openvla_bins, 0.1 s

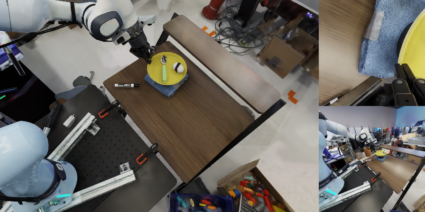R -49 -210 909, 33 50 80, 88 15 -46, 3. Camera 821, 0 -42 -91

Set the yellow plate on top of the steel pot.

128 128 128 128 128 128 0
